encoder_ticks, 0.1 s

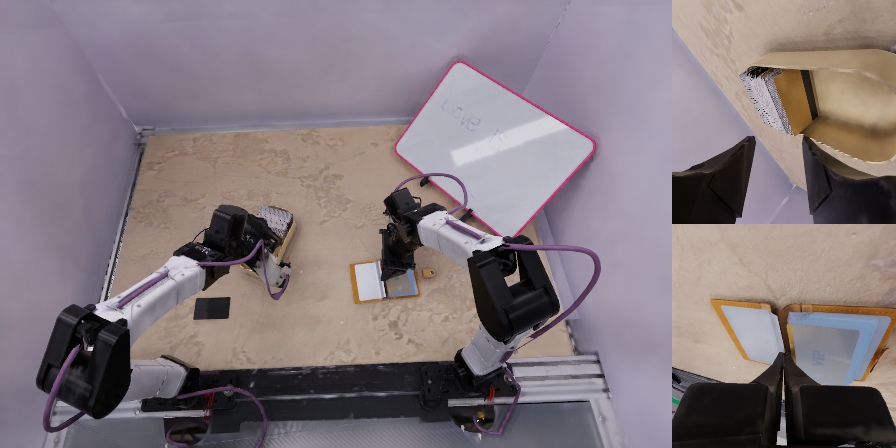R joints 22 99 58 -39 -14 27, 250 -145 28, 5 27 -96, -7 -96 -28, 0. L joints -25 81 44 -13 8 105, 347 156 95, 51 -39 -77, -55 54 -64, 50. Camera -86 -27 938, 47 0 -88, -4 -100 -2
2299,3170,2703,1602,1891,2358,0,1763,2970,2545,1906,2135,3247,50

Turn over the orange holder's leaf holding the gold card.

2298,3137,2743,1554,1896,2357,0,1764,2969,2545,1901,2134,3247,50
